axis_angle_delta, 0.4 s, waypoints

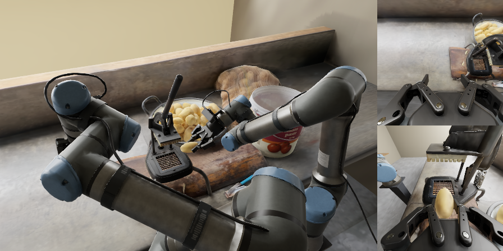R 469 -46 214, 1 84 -55, 100 -2 -1, 50. L 368 369 439, 49 2 -87, 1 -100 -1, 88. Camera -308 346 980, 72 -35 -60, -43 -90 0

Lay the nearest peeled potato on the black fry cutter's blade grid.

right position: 0.3 5.6 -0.2; rotation: 0.96 -0.20 0.19 1.5; gripper: 0.9
